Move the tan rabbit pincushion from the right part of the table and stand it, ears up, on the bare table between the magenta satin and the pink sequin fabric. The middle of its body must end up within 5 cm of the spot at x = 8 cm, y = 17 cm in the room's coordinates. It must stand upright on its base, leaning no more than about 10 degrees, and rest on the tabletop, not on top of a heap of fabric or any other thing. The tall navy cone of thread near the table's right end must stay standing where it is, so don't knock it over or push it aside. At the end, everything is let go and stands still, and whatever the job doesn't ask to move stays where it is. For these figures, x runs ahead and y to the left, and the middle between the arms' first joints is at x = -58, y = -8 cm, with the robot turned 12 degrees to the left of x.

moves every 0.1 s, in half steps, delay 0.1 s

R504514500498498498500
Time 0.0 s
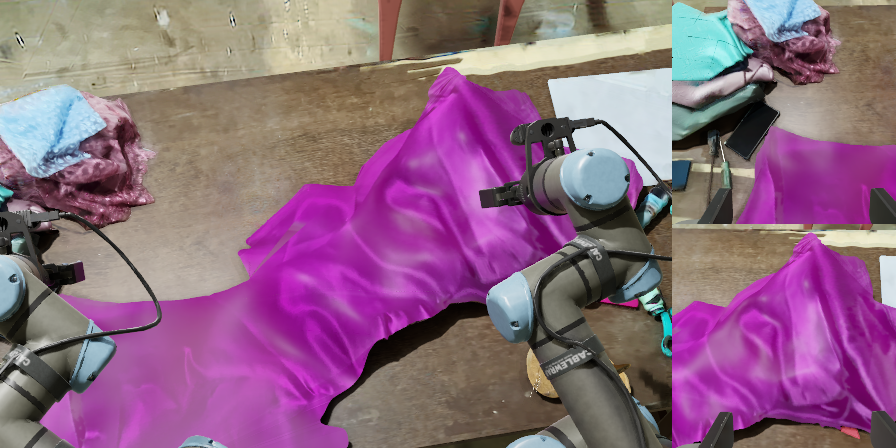C561 R573823443488587547598502521088 L396819406488587548598503519088

R518550498491494489500
R541600492481486476500
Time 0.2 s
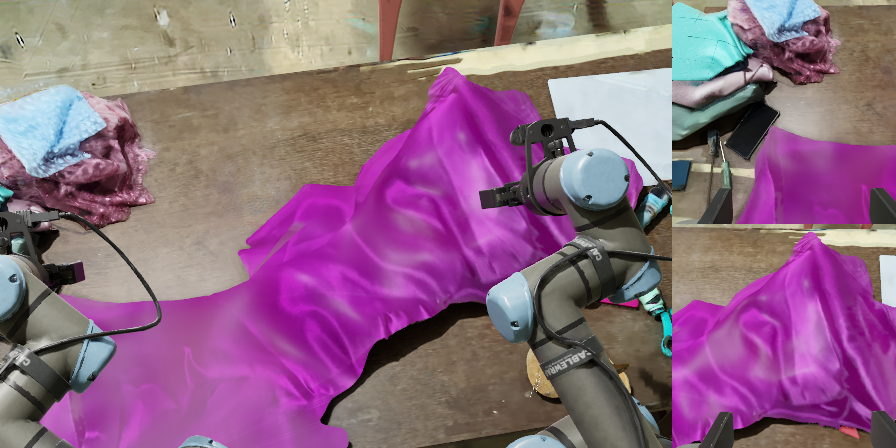C561 R574826442489588546597500522088 L396819406488587548598503519088

R564646481469478466500
R583676463460472463500
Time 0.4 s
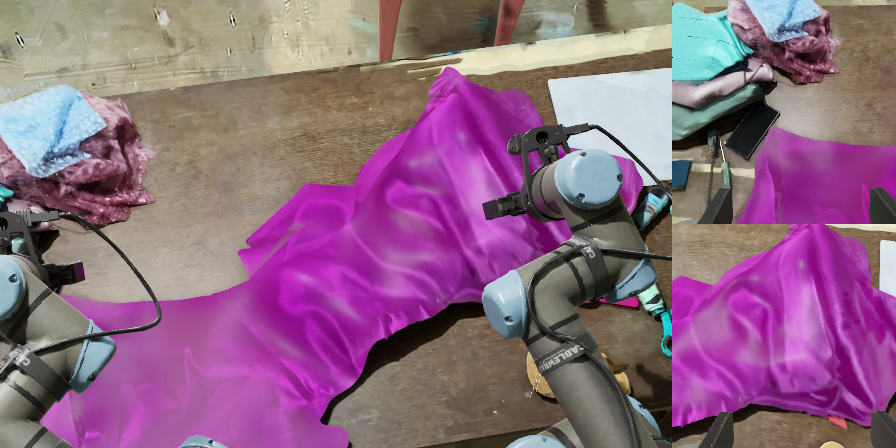C561 R580838441496593537595492529088 L396819406488587548598503519088

R595692442452468464500
R599694420445464468500
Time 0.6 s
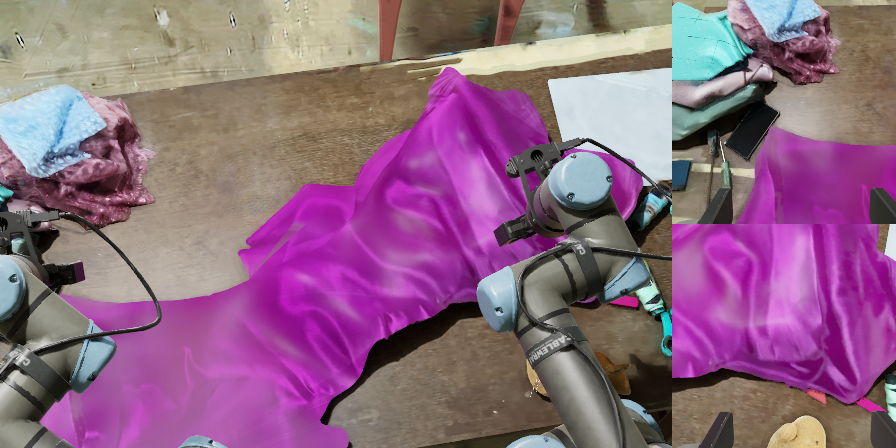C561 R588856436504597523591487540088 L396819406488587548598503519088

R600682400443462474500
R591660389446466482500
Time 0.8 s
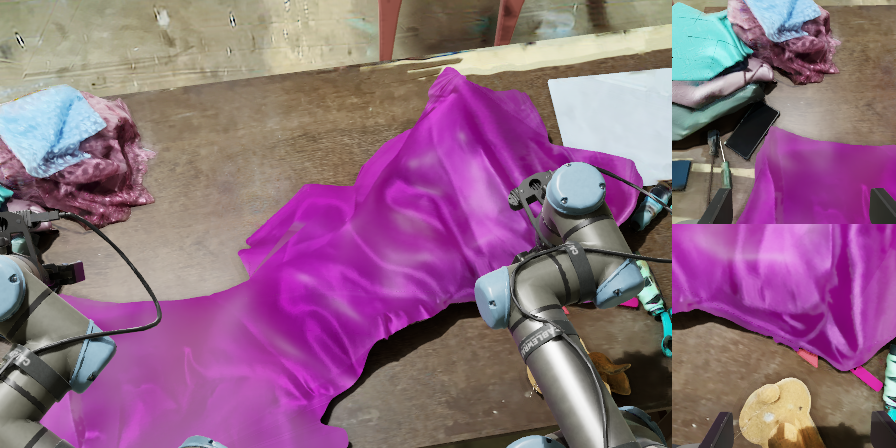C561 R597874428512599506584487553088 L396819406488587548598503519088

R578630392451470491500
R558596408460478496500
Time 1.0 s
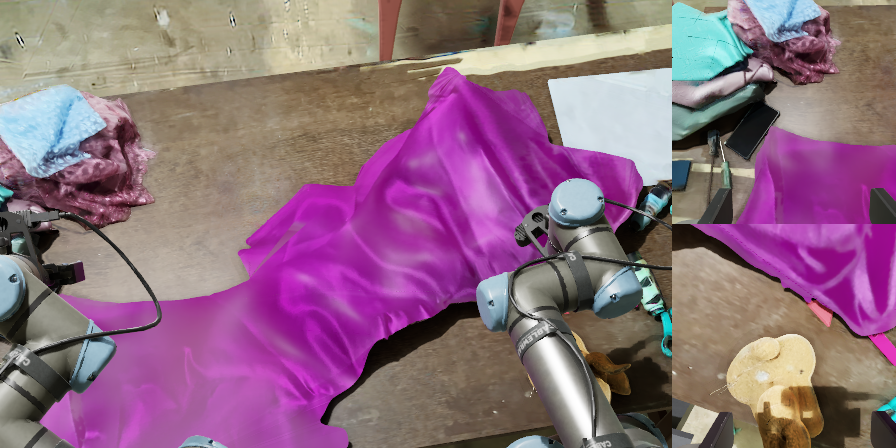C561 R605886418516598491578493563088 L396819406488587548598503519088

R535558439474486499500
R515524471488494499500
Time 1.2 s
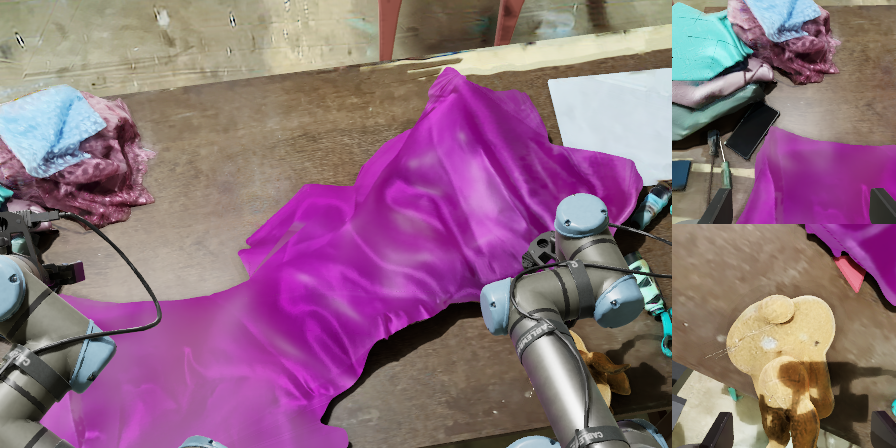C561 R609893411517597482574500567088 L396819406488587548598503519088

R505506492
hold
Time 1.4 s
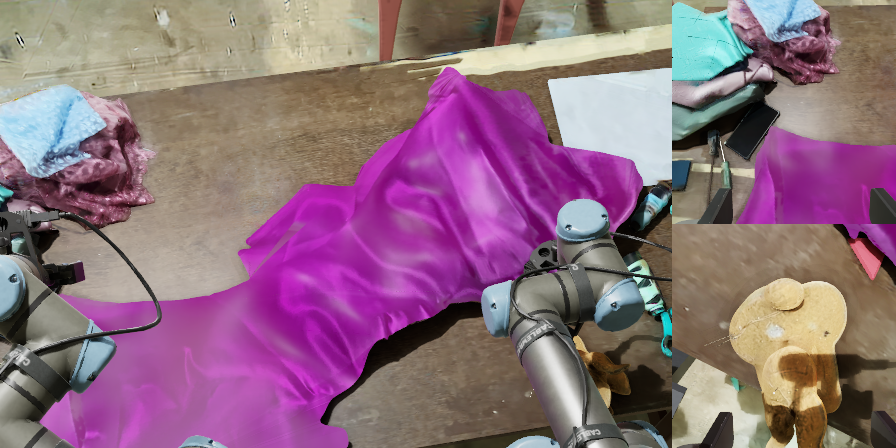C561 R609894410518597481573500568088 L396819406488587548598503519088

hold
hold
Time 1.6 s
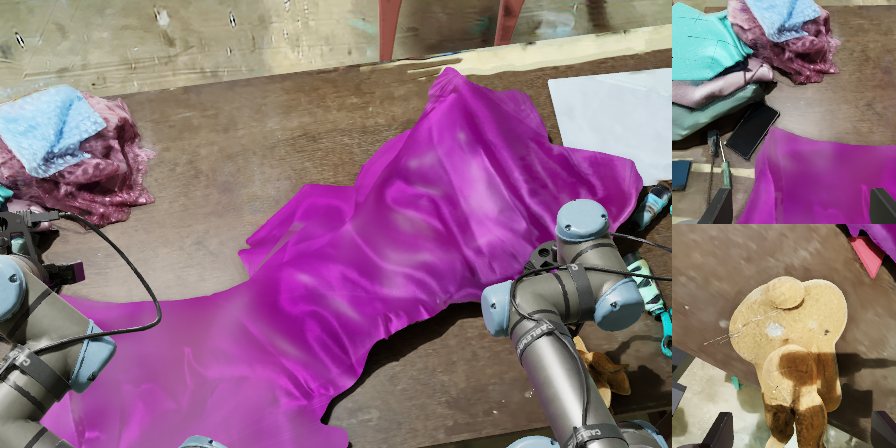C561 R609894410518597481573500568088 L396819406488587548598503519088

R500512498
R502524496
R503532494
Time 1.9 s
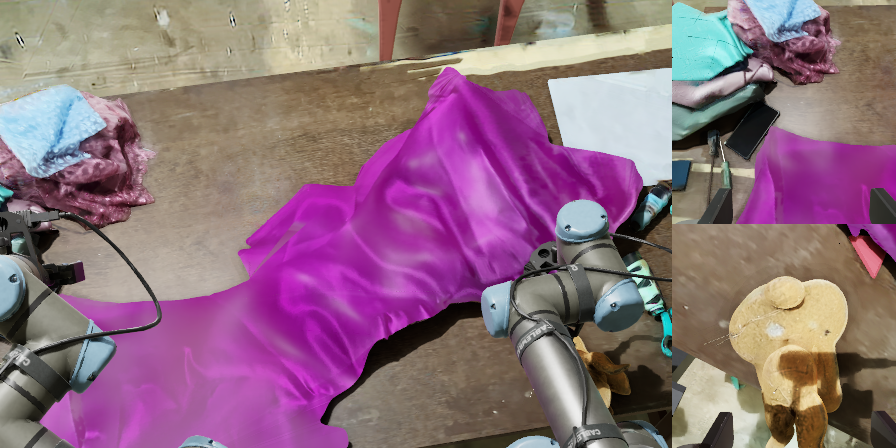C561 R610895409518597481573500568088 L396819406488587548598503519088

R503532492
R503532492
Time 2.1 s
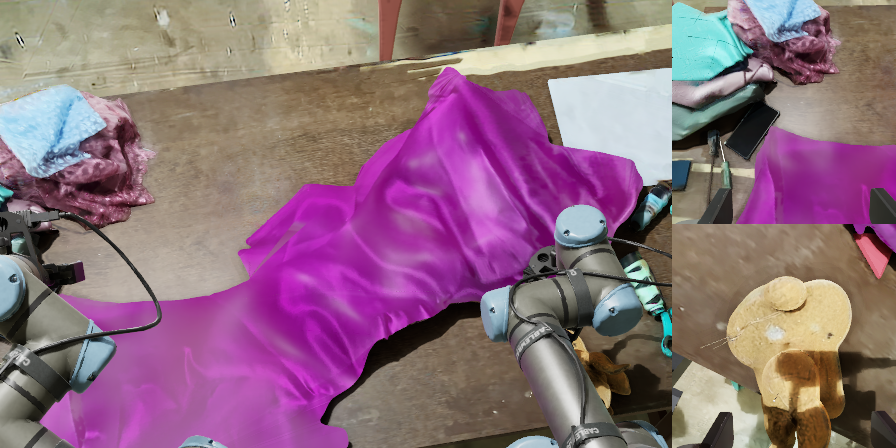C561 R610898409518597481573500568088 L396819406488587548598503519088

R505532492
R505532492
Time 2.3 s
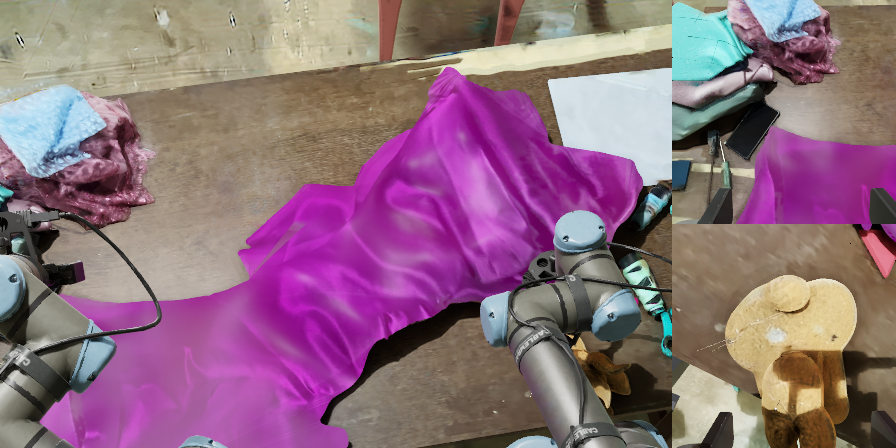C561 R610901408518597481573500568088 L396819406488587548598503519088

R505530492
R502518496
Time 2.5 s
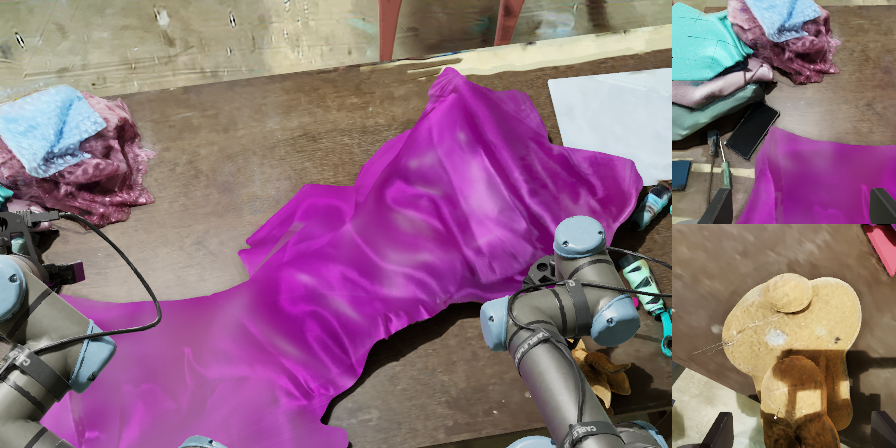C561 R610904407518597481573500568088 L396819406488587548598503519088

R502516496
R502518496
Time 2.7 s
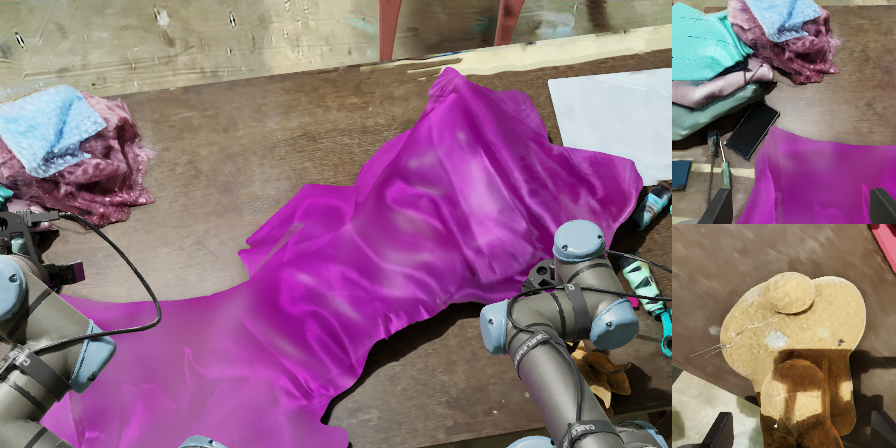C561 R611905407518597481573500568088 L396819406488587548598503519088

R503524494
R502520496
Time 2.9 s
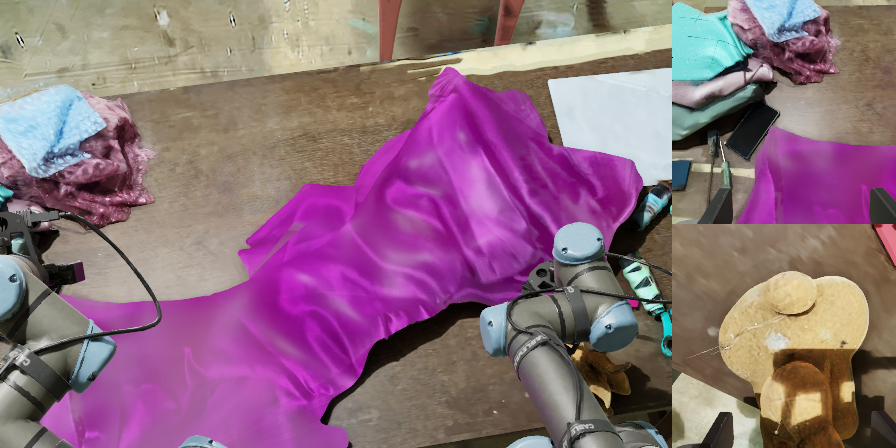C561 R611908407518597481573500568088 L396819406488587548598503519088

R502518496
R502516496
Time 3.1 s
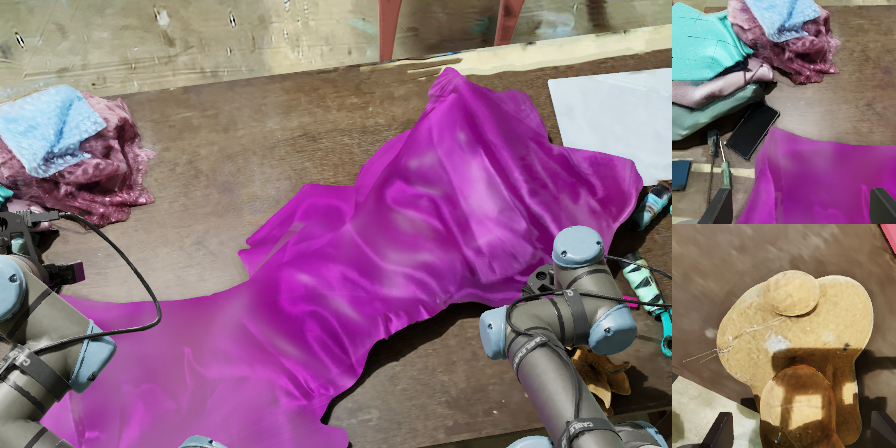C561 R611909406518597481573500568088 L396819406488587548598503519088

R502516496
R502514496
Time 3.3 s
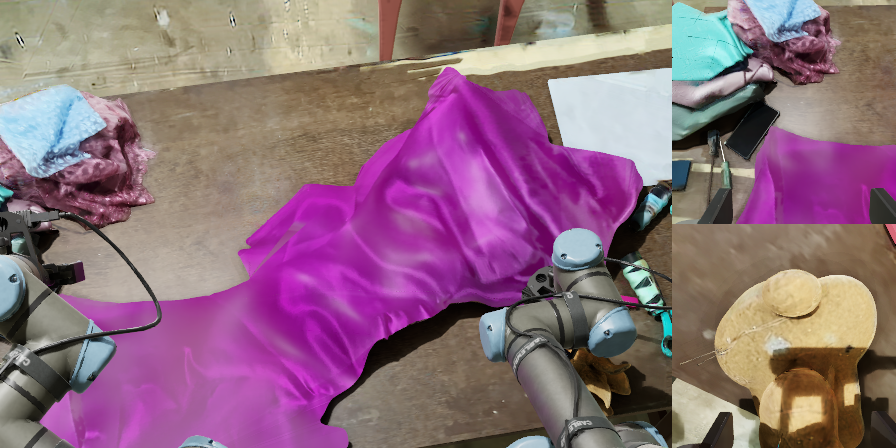C561 R611911406518597481573500568088 L396819406488587548598503519088

R502512496
R502510498
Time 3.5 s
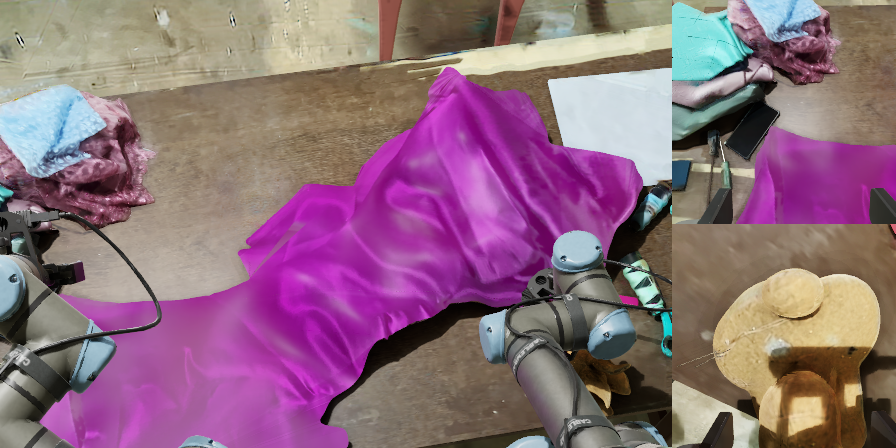C561 R611912406518597481573500568088 L396819406488587548598503519088

R502510498
R500510498
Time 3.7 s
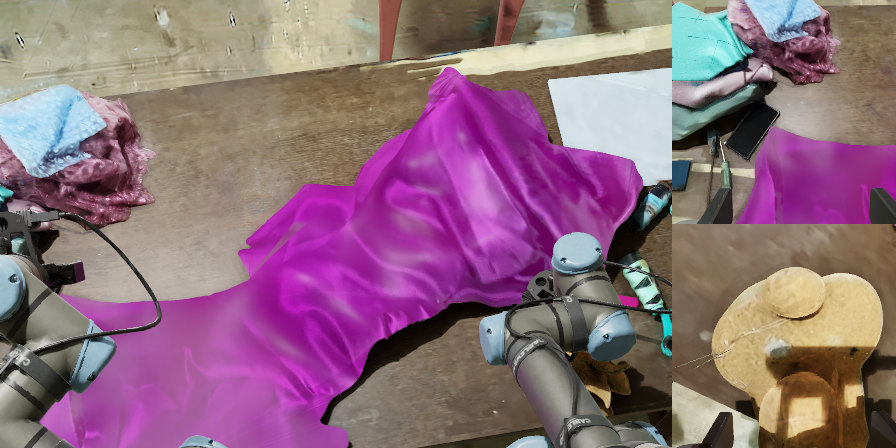C561 R611913406518597481573500568088 L396819406488587548598503519088

R500508498
R500508498
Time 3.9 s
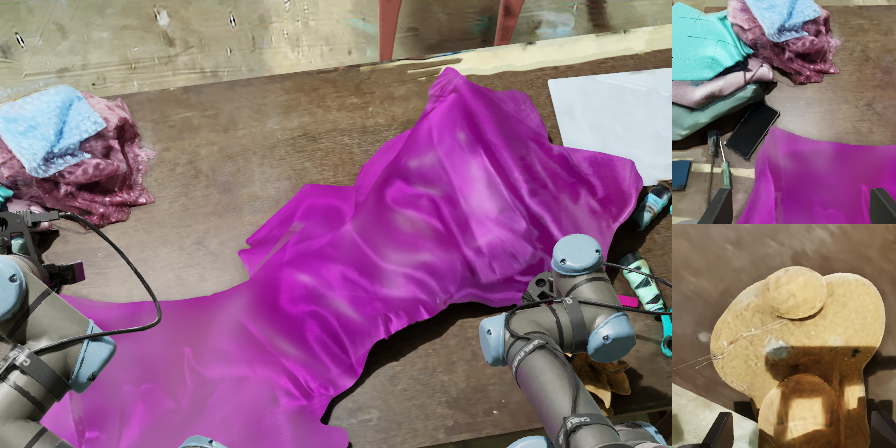C561 R611913405518597481573500568088 L396819406488587548598503519088

R502506498
R502506498
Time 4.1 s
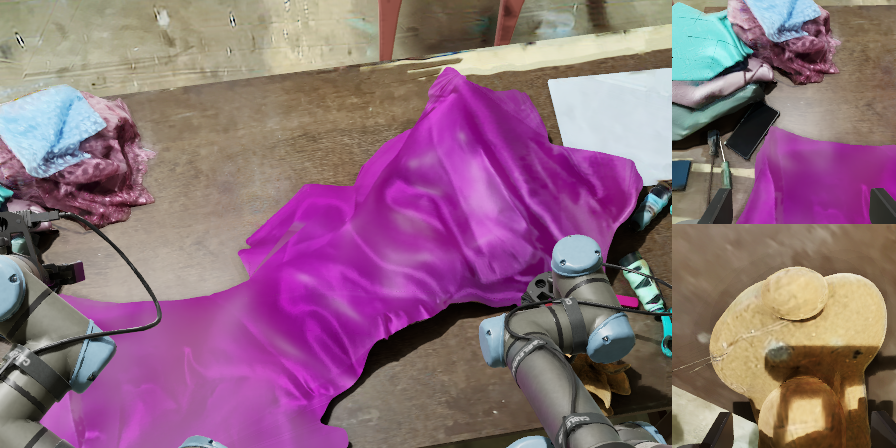C561 R611914405518597481573500568088 L396819406488587548598503519088

R502506498
R500506498
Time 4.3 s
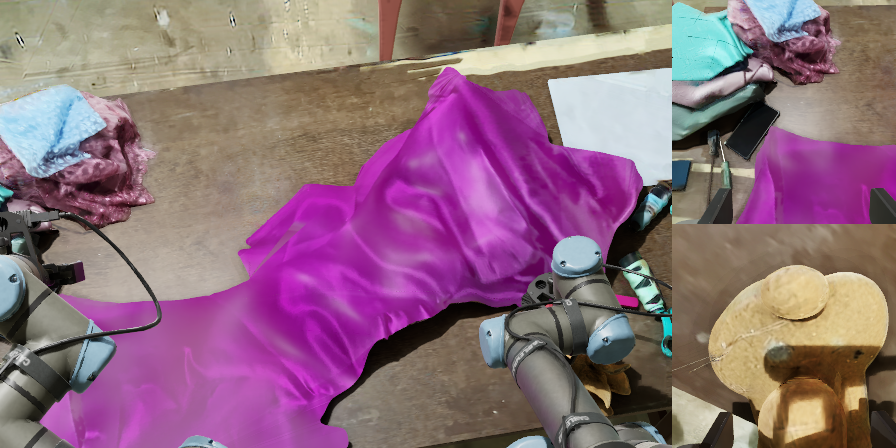C561 R611915405518597481573500568088 L396819406488587548598503519088

R500506498500502500500
R500506500
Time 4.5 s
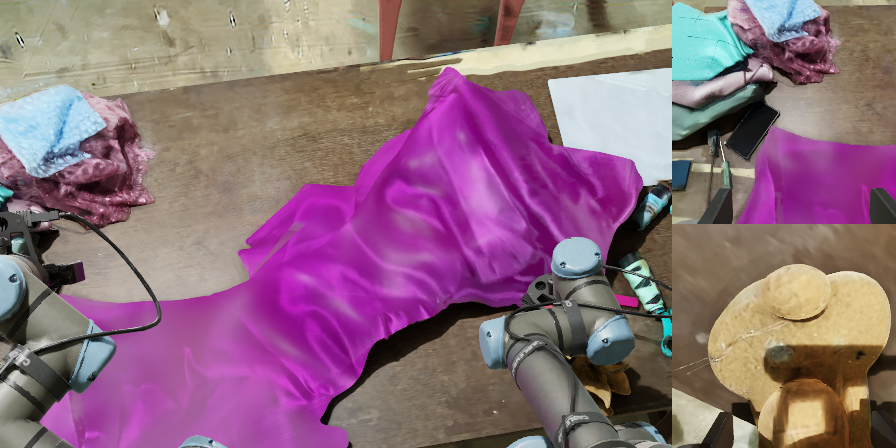C561 R612915405518597481574500568088 L396819406488587548598503519088

R500506500
R500506498
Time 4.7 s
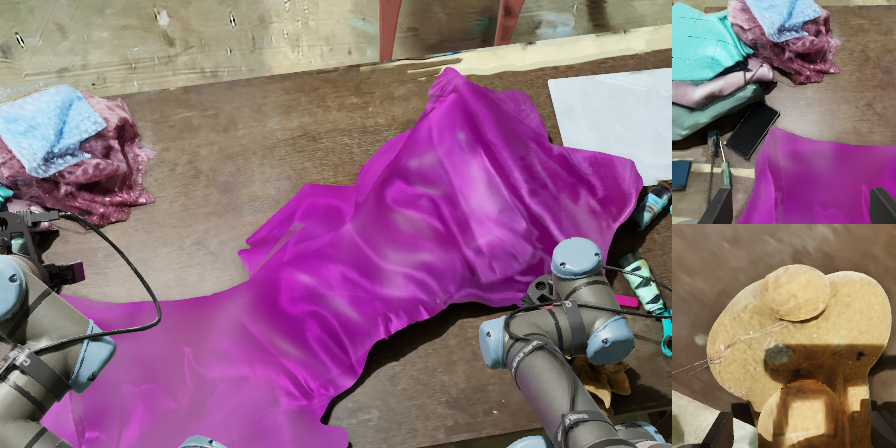C561 R612916405518597481574500567088 L396819406488587548598503519088

R500506498
R500506498
